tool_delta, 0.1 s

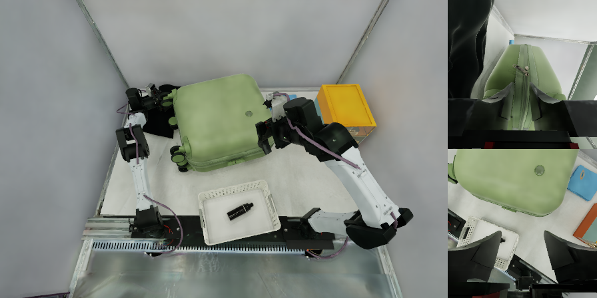R 135 627 402, -43 66 62, 83 1 56, 83. L -280 847 775, 88 4 47, 0 -100 9, 30. Camera 956, -3 87 49, 100 3 0

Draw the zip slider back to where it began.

R502498505500499499501 L494509459502507504499
